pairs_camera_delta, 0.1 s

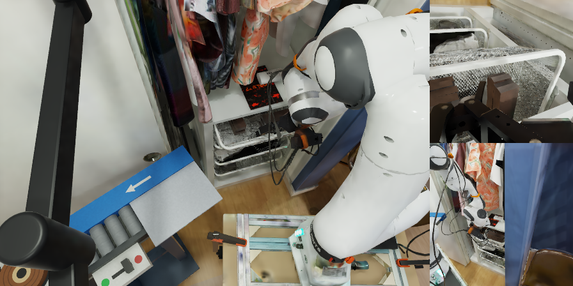R 192 -38 1096, -54 28 79, -80 12 -59, 89. Camera 968, 0 -45 -89

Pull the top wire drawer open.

position x=-2 y=-5 z=+10 rotation rx=+1.9 ry=+0.8 rz=-1.0
